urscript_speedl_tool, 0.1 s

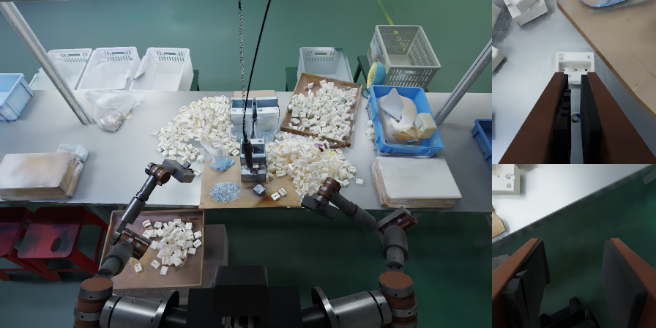R 301 1231 576, 17 94 31, 88 0 -47, 31. L -313 1259 811, 40 79 46, 76 -1 -65, 6. Camera 1311, -2 83 56, 100 2 0

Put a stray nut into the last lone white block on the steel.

speedl(in_tool([0.000, 0.000, 0.000, 0.00, 0.00, 0.00]), a=5) # right
rq_move(149) # right
speedl(in_tool([-0.003, 0.006, 0.004, -0.05, -0.01, -0.03]), a=5) # left
rq_move(244) # left
